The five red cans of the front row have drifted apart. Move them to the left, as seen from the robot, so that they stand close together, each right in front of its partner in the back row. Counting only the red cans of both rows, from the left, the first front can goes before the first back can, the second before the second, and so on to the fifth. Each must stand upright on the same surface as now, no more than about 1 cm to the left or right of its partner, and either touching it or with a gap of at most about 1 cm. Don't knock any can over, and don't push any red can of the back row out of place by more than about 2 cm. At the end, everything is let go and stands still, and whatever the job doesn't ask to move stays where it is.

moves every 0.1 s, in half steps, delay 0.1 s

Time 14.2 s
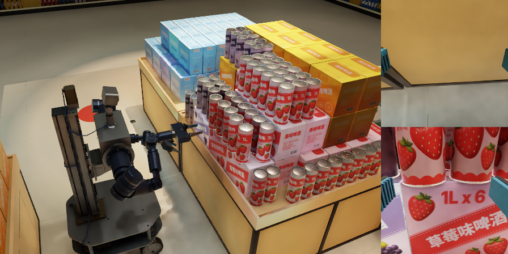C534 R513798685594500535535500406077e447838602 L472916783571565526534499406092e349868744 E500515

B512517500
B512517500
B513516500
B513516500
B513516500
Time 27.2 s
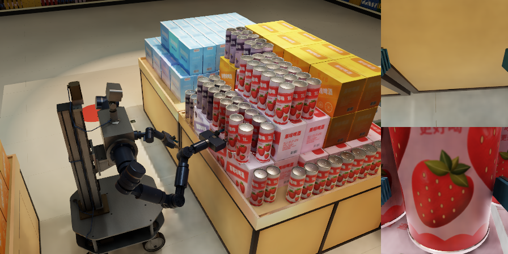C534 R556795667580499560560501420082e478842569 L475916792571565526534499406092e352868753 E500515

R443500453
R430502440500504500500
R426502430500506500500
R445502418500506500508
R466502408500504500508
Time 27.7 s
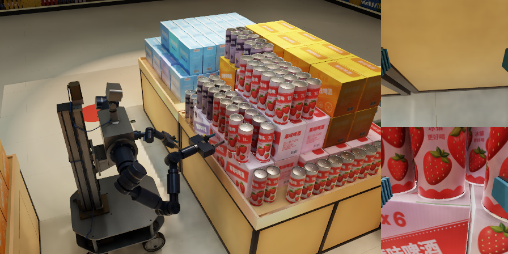C534 R539795651582499557557500418087e473848561 L475916792571565526534499406092e352868753 E500515

R519502420499504502500
R566500437499506502500e505494453
R562496459e506494472
R545498476
R523500489
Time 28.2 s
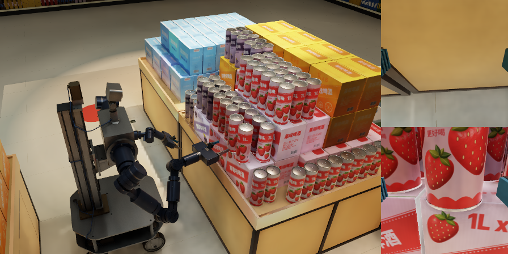C534 R549796636584500554554500416089e472849551 L475916792571565526534499406092e352868753 E500515

R506498496
hold
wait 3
R518500509
R536500518
R542498524500502500500
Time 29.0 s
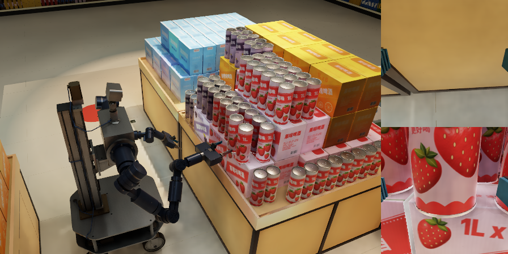C534 R554796637585500553553499415089e473848551 L475916792571565526534499406092e352868753 E500515

R545498529
R534496523
R522496515
R512498507502500501475
R506498502500500500475
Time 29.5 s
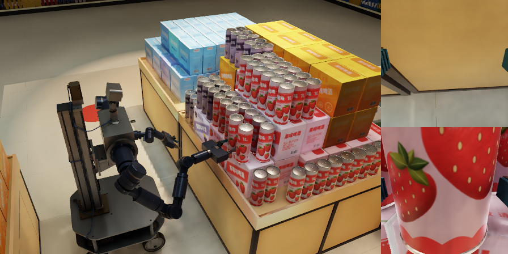C534 R561796642585500553553500415076e477845554 L475916792571565526534499406092e352868753 E500515

R502498501500500500489
R500498500500500500489
R500500500500500500489
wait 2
R504498508502498501490
R508498514502494501490
R513498522500490500490
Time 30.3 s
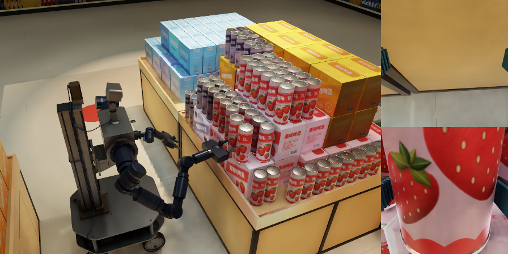C534 R562796643584500555555500416076e478844554 L475916792571565526534499406092e352868753 E500515

R515498529500486500490
R515498529502486501490
R516498525500488500490
R512498519500492500490
R508498514502494501490
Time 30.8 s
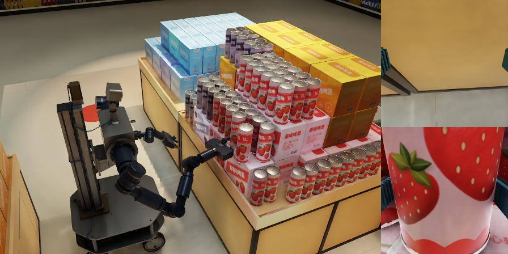C534 R566796650578500563563500422076e480841553 L475916792572565525534499406092e352868753 E500515

R504498508
hold
hold
hold
R501498496500500500514
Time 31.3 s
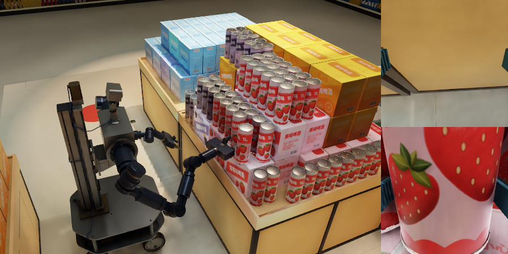C534 R567796651577499564564501423076e481840553 L475916792572565525534499406092e352868753 E500515

R503498492
R493500485499500497496
R480500480498500499491
R463502463498502499500
R450500452498504499500
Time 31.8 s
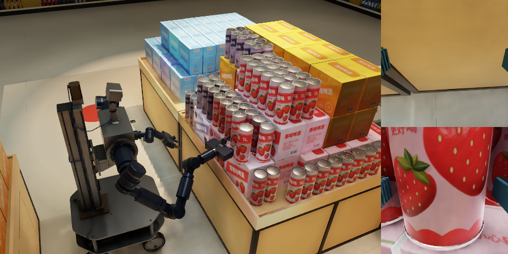C534 R562795647576499565565500424082e479842548 L475916792571565526534499406092e352868753 E500515

R446502433500508500500
R444502420500510500500
R470504408498510499508
R494502402498510499508
R521502408499510502500
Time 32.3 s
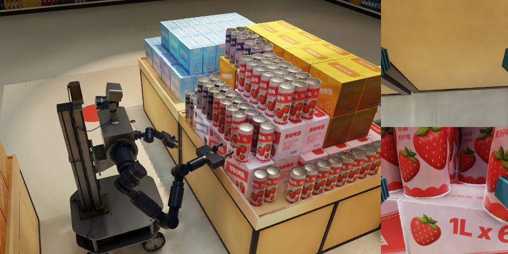C534 R552795625581499558558500419090e471845536 L475916792571565526534499406092e352868753 E500515

R540500417499510502500
R536498439498506499500
R526500458498504499500
R512500479e495502496
R505500493e496506505
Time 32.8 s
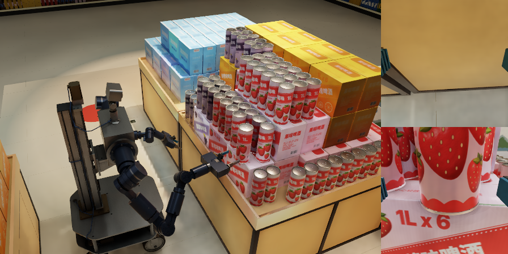C534 R560795610584499553553500416090e468844526 L475916792571565526534499406092e352868753 E500515

hold
hold
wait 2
R517500513500502500500
R533500527500506500500
R541498532
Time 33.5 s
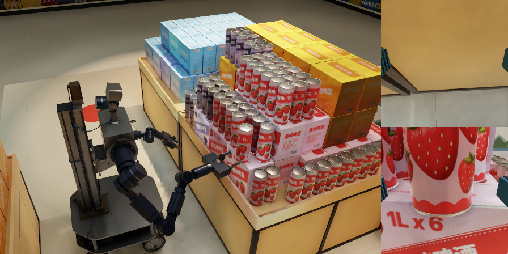C534 R563795612586500551551500414090e470844529 L475916792571565526534499406092e352868753 E500515

R546496532501504498500
R537496522
R524496517
R512496509500500500474
R505498504500500500474
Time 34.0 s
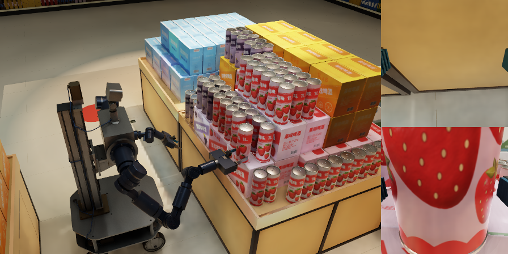C534 R572795618587499550550500413076e474844537 L475916792571565526534499406092e352868753 E500515

R502500501500500500489
R502500501500500500489
R500500500500500500488
hold
R502498511499496502490
R505498521499494502490
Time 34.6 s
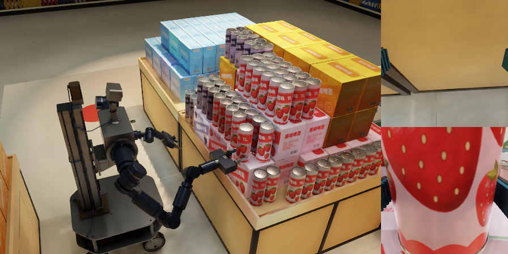C534 R572795618586499551551500414077e475843537 L475916792571565526534499406092e352868753 E500515

R508500537500490500490
R511500547500486500490
R510498548502486501490
R509498544500488500490
R507500534500492500490
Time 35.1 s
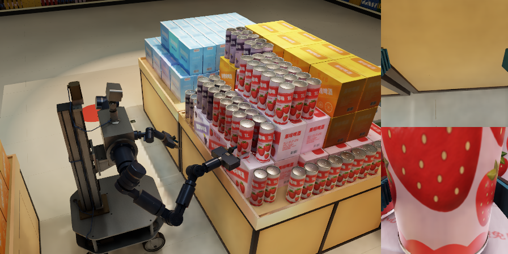C534 R575795629580499559559500420077e479840539 L475916792572565525534499406092e352868753 E500515

R504498525500494500490
R502498511
hold
hold
hold
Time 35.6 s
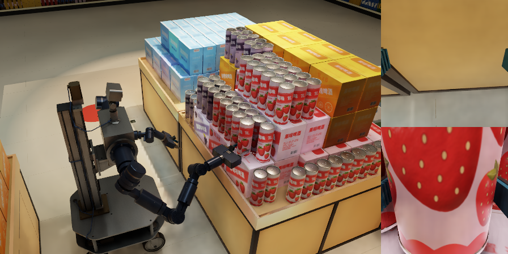C534 R575795632579500562562500421077e480838540 L475916792572565525534499406092e352868753 E500515

R501500498502500501514
R503500492
R489498483500500500496
R472498477500500500492
R451502459
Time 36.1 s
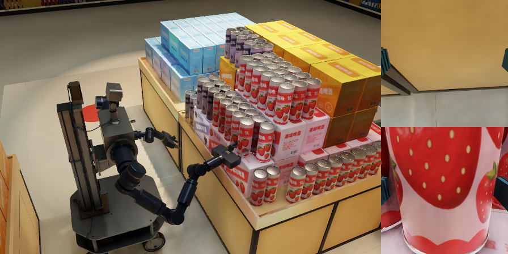C534 R572795631578499563563500422082e478839537 L475916792571565526534499406092e352868753 E500515

R435502446
R430502440
R429502437
R442502449499500502507
R456502462499500502507
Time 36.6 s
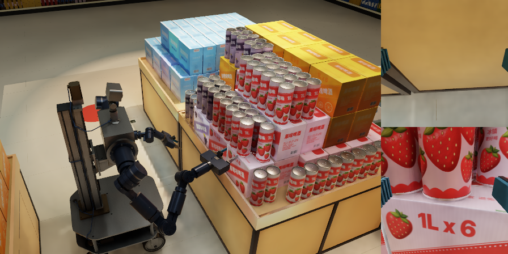C534 R554795617578499563563501422087e469842525 L475916792571565526534499406092e352868753 E500515

R478502479
R496502494
hold
hold
hold
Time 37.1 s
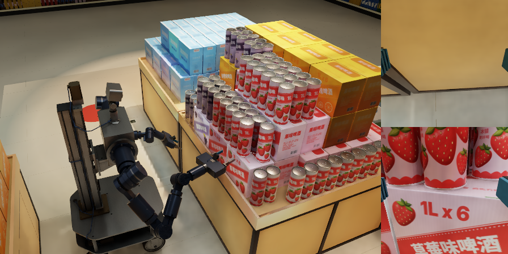C534 R551795614578500563563501422089e465842520 L475916792571565526534499406092e352868753 E500515

hold
hold
hold
hold
hold
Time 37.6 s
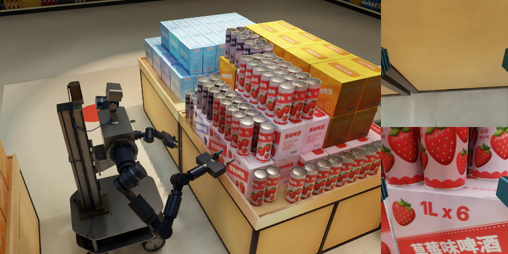C534 R551795614578500563563501422089e465842520 L475916792571565526534499406092e352868753 E500515

hold
hold
hold
hold
hold
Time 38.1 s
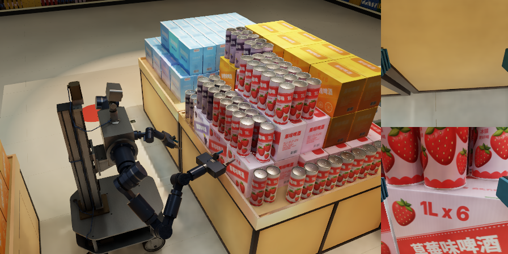C534 R552795614578500563563501422089e465842520 L475916792571565526534499406092e352868753 E500515

done
